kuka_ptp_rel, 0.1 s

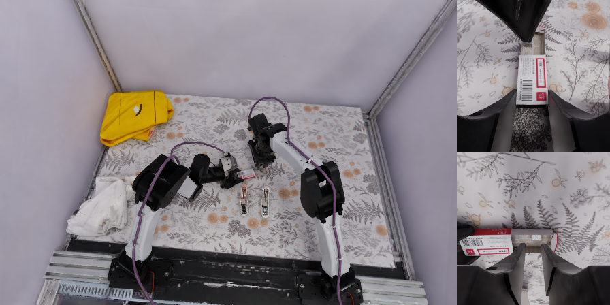R joints 28 134 112 -55 2 9, 419 -75 41, 24 8 -97, 33 -94 0, 22. L joints -26 128 49 63 43 10, 378 3 18, 33 -92 -22, -94 -34 -1, 37. Camera -106 25 987, 52 3 -86, 8 -100 2

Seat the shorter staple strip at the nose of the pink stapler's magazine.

R: PTP_REL {A1 0.05, A2 0.01, A3 -0.36, A4 0.34, A5 0.01, A6 0.04}
R: GRIP(22.3)
L: GRIP(34.6)
